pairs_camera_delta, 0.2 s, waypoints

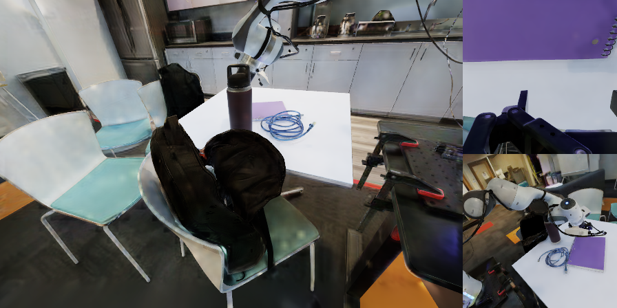R -2 -242 874, -44 70 56, -9 59 -80, 87. Camera 393, -8 -80 -59

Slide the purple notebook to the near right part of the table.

position x=-18 y=+4 z=+12 rotation rx=+0.2 ry=-1.9 rz=+0.3
